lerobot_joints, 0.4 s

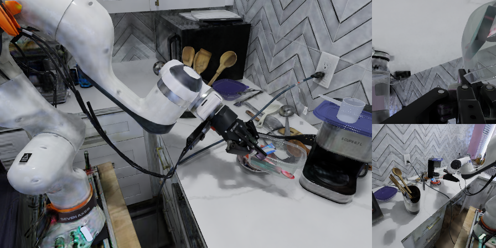R joints -27 -20 7 -148 -89 151 121, 488 -246 158, 45 -73 -52, 88 46 12, 6. Camera 107 -559 574, 37 73 -57, 89 -45 -1
{"j1.pos": -27.4, "j2.pos": -19.9, "j3.pos": 6.8, "j4.pos": -147.6, "j5.pos": -89.3, "j6.pos": 150.8, "j7.pos": 121.5, "grip.pos": 7}

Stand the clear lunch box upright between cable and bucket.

{"j1.pos": -22.3, "j2.pos": -28.9, "j3.pos": 12.3, "j4.pos": -151.5, "j5.pos": -79.1, "j6.pos": 146.6, "j7.pos": 139.9, "grip.pos": 0}
